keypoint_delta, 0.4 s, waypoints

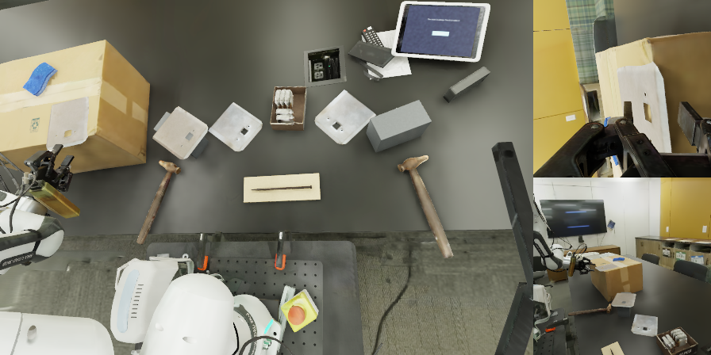R -731 659 306, 5 34 94, -11 94 -33, 47. Camera 954, -19 94 28, 98 20 0

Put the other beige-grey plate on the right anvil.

R491495492451505498470497499
